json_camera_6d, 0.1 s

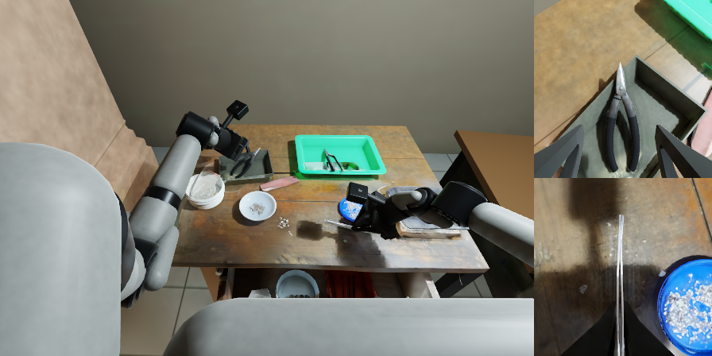R 226 124 668, -50 48 72, 28 -70 66, 6. L -80 -90 774, 43 12 90, 76 48 -43, 57. Base. Camera 595, 0 -69 -72
{"right": {"position": [0.226, 0.124, 0.668], "rotation": [-0.820, -0.533, -0.210, 0.283, -0.695, 0.661], "gripper": 0.006}, "left": {"position": [-0.080, -0.090, 0.774], "rotation": [0.487, -0.866, -0.113, 0.761, 0.485, -0.431], "gripper": 0.057}, "base": [0.000, 0.000, 0.000]}

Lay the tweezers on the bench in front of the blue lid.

{"right": {"position": [0.227, 0.126, 0.672], "rotation": [-0.820, -0.532, -0.211, 0.283, -0.697, 0.659], "gripper": 0.002}, "left": {"position": [-0.080, -0.090, 0.774], "rotation": [0.487, -0.866, -0.114, 0.762, 0.485, -0.429], "gripper": 0.058}, "base": [0.000, 0.000, 0.000]}
